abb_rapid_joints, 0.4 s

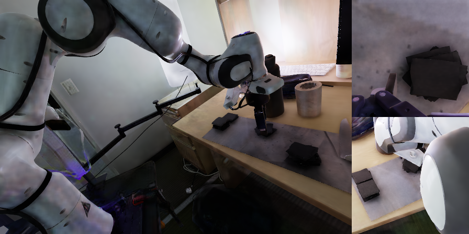R joints 15 46 -3 -95 2 141 43, 666 145 23, 0 0 -100, 56 83 0, 88. Camera 387 -373 457, -1 91 -42, 91 -17 -38
MoveAbsJ [14.7,45.7,-2.7,-94.9,2.2,141.2,43.3], vmax, fine, tool0;
g_MoveTo 87.8;

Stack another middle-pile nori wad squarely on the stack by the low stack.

MoveAbsJ [14.7,45.7,-2.7,-94.9,2.2,141.2,43.1], vmax, fine, tool0;
g_MoveTo 44.8;
